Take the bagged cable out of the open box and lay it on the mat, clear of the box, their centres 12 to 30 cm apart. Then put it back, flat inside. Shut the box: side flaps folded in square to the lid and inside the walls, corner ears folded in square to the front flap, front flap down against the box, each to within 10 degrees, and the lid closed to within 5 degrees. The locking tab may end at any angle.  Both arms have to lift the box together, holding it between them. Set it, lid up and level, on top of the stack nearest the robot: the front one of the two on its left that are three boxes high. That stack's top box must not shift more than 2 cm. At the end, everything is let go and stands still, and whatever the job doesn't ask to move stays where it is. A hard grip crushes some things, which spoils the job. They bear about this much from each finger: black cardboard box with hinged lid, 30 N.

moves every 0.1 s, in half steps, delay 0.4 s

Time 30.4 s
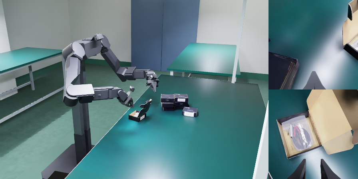C519 R494676659557575534558493419018e402626600 L538671712518557420402501478000e476653803

R514504469505510496500 L482502451497510503500
R511506477505508496495 L485502459496508501500
R510504481505506496495 L484504461498508501500
R511504479506506498500 L480500456499510503500
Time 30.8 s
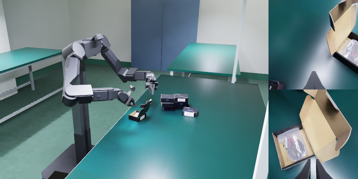C519 R499673656565566537553495416007e401626600 L533672700508558419400501491000e480653796

R510504481506506498500 L481496456496510501500
R508504482504506499500e492514507 L487498464496506501500
R508504486504506499506e492514507 L487502471499504503500
R508504493506506498500 L485502471499506503500
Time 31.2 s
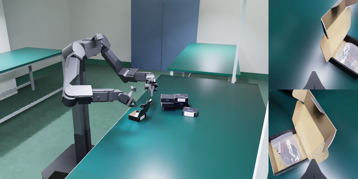C519 R501672653569562537550496414000e400626600 L530673694503558418400501497000e482652792

R507504495 L486498469498506501500
R508506493504504499500 L488498468
R508504493 L488496473496504501500
R505506496 L490498478
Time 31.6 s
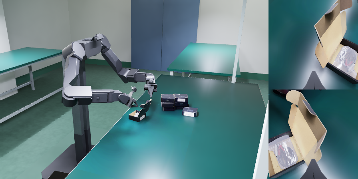C519 R503672650571560537548498412000e399627601 L529673691500557418400500501000e483652789

R501506497 L494498483
R501504497 L494496483
R501504497 L492496484
R501504497 L492496484
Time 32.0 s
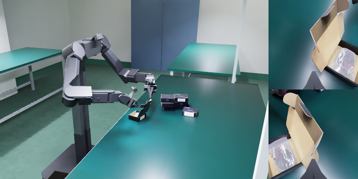C519 R504672650572559537547498412000e400628601 L528673688498557418400500503000e483652787

R500506500 L495496487
R498504501 L498498494
hold
hold
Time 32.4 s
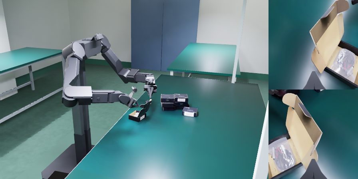C519 R504672649572558537547498412000e399628601 L527673687498557418400500503000e484652787

hold
hold
hold
R508502497500504500500 L505502479500504500500
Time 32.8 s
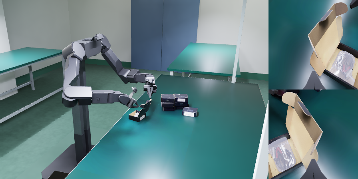C519 R504672649572559537546499411000e399629601 L527672686497556417400500504000e484652785

R515502494500508500500 L511502460500508500500
R519502510 L501500457501506502500
R519500523 L491500469
R520498531 L481506477
R521496528 L476508477
R517498522 L475506479
R514496514 L478510487
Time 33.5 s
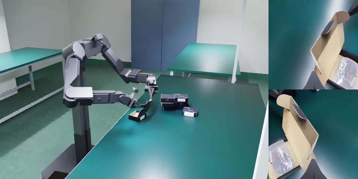C519 R506673650573558535543500410000e401630603 L528671679494556417400501507000e487650780

R511494507 L485508495
R509494507 L486506497
R502494489 L502508512
R495496468 L518510525
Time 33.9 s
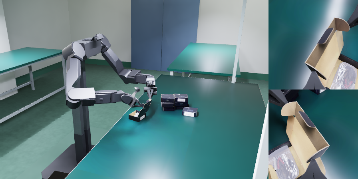C519 R509673654573558535543501410000e404633605 L526672675495557418400500506000e486650777

R502508448 L539520526
R512518436 L561532526
R514544457496504500500 L541554523506496500500
R507554485496504500500 L511570519507496502500
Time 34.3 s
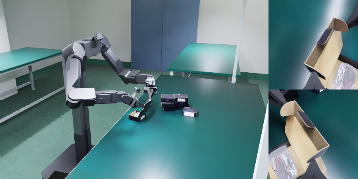C519 R509674654573558536543501410000e404633605 L525672675494556417400500508000e487650776

R496548506 L491560516504498505500
R485526533 L475538520504498505500
R475508537 L465514521
R480500531 L470502516
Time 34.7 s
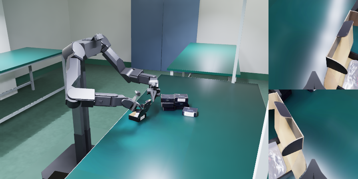C519 R511678646575557535542500409000e403632604 L532676675494555417400502508000e490647775

R483490536499492498500e489510506 L480492516
R486490531e489512506 L487490518
R487488533 L487488516
R497484533 L486500514
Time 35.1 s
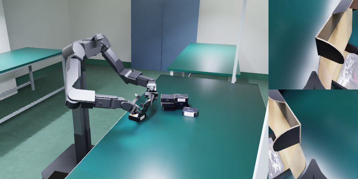C519 R509683648575558533540500409000e403634605 L527684677493557418400499508000e487650776

R504484528 L491500510
R505488526 L490498508
R503488525 L491498505
R505490524 L490500502
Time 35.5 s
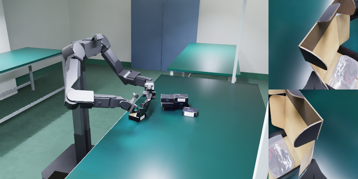C519 R506683652573559534542500409000e401636606 L523682677493557418400499508000e484652778

R506490523 L491500499
R506492521 L490500497
R504490516 L490500497
R502492512 L491500499
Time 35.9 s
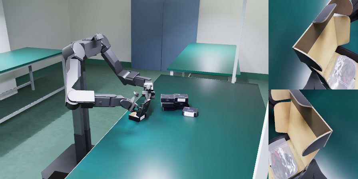C519 R507682654573559534542500409000e402637607 L522682677494558418400500508000e483653778

R502492512 L492500501
R502492512 L492500501
R502492512 L494500500
R502490510 L494500500
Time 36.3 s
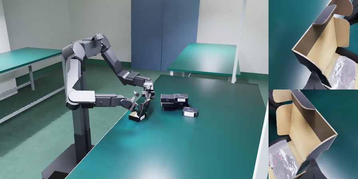C519 R508682656573558534542500409000e403637608 L522682676494558419400500507000e483653778

R502492510 L496500500
R501494508
R501496508
R500496506
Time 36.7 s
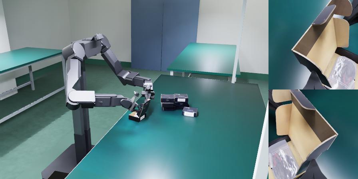C519 R508682656573559534542500409000e403637608 L522682676494557418400500507000e482654778

R500496506
R500496506
R500498506
R500498506
R490502491508486497500 L496500523497494499500
R479508478514472497500 L495500544496488500500
R498522448511478500500 L465504549491486499500
R522532426503488503500 L449506547492482496500
R531540418501492504500 L440510550492480496500
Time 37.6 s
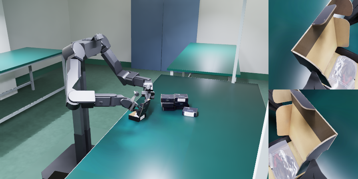C519 R507681657573557537545500411000e403637608 L522682677496557418400500505000e481655779

R522534439 L467504538497486497500
R522542449500498506500 L485518533496486495500
R517542460507486502500 L494532534495478493500
R533546445505490502500 L477552541496476500500
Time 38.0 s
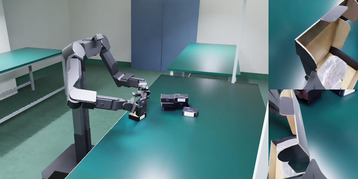C519 R506681657564548559565507424000e407633606 L513683684504552414400498495000e469662787

R535536451504492505500 L473576529499484503500
R530530465504490505500 L495572515497488499500
R530524478503488503500 L511566507499488498500
R530518495 L499562498503492503500
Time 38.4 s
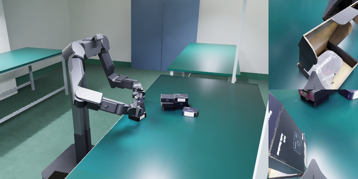C519 R509685656557542571575510434000e416632608 L507687689516547413402500482000e457667792

R531512503496508506500 L484550487504498505500
R499502509496508501500 L490530489
R480494510494506496500 L492524495506502504500
R457490510488510490500 L496524500508502504500
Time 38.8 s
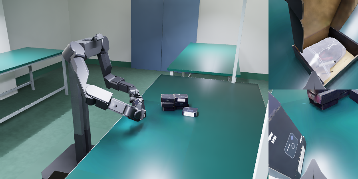C519 R515688657547538580583512446000e430630613 L505697691524543413403501474000e448669794

R450496493480520486500 L496522500505500502500
R444490499485520495500 L496520500
R448492511489522504500 L496520500
R458496513492526507500e423532501 L496518501
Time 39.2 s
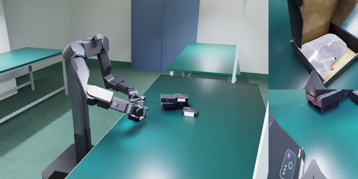C519 R517687664550541576582507443000e429632614 L504699689525542413404501473000e447670793

R454506508493526509500e427534506 L496516500
R462514501495524508500 L482514526
R467516497495520508500 L468512552
R475518486493520509500 L456510572
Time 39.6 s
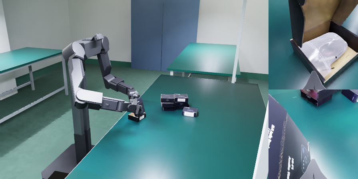C519 R509687667561549562572498430000e413637610 L504700689525543413404501473000e447670793

R482526487493520511500 L452506567
R490534489493520511500 L458484543
R495534491495520510500 L460474523498500494500
R496526495496514508500 L472482521500500494500
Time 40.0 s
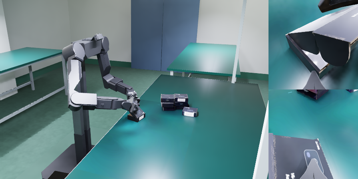C519 R504688671567554551561499420000e405643613 L498703693522544413403498474000e444670796

R498524488498508505500 L486488509502498493500
R502524478497506503500 L492490496500498494500
R505530473497506503500 L493488486
R505530473498506505500 L491488482
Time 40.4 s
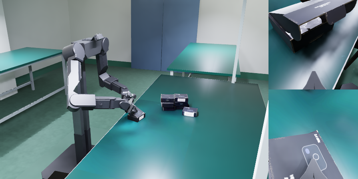C519 R502692672569559541551499414000e402647616 L487704699521546413403497475000e434669803

R503534469496506506500 L491486482
R503530469496506506500 L493486486
R502530471496506506500 L496486489
R502528471496506506500 L496486489
